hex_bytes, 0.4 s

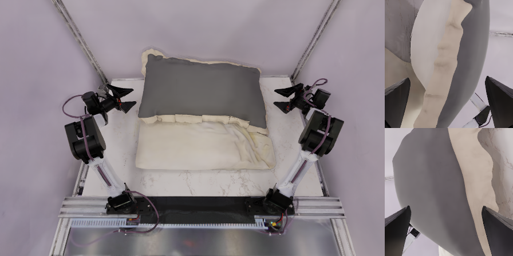R 401 867 656, -58 24 78, 19 97 -16, 85. L -341 816 643, 65 15 74, 11 -99 10, 85. Camera 977, -4 87 49, 100 4 0

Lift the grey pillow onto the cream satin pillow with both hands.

81D98595980C70F7FF0007CE86F9878078077FC013
